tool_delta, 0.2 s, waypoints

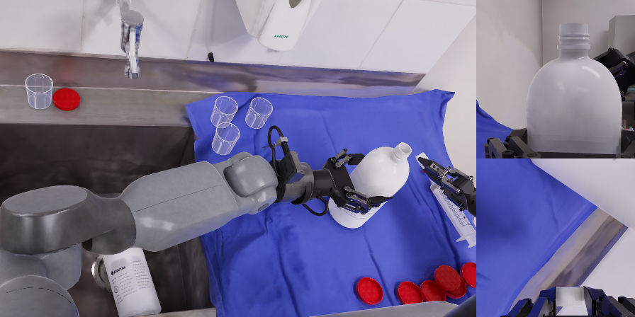R 596 709 588, -45 36 82, -68 -73 -4, 29. L 493 713 537, 96 4 27, 27 0 -96, 84. Camera 1121, 23 78 58, 96 -28 0

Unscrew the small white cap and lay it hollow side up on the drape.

R512483505505506482471 L495499499500499500459
